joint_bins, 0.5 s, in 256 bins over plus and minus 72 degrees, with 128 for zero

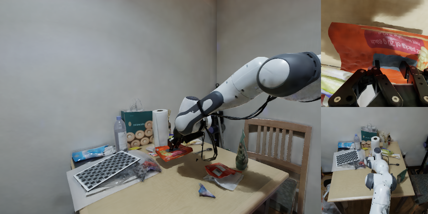R joints -17 58 14 -71 -12 155 -7, 850 -96 87, 44 2 -90, -8 100 -2, 42. Camera 170 464 474, 81 -57 -15, -58 -81 -5

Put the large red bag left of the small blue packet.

128 128 128 128 127 128 128 119
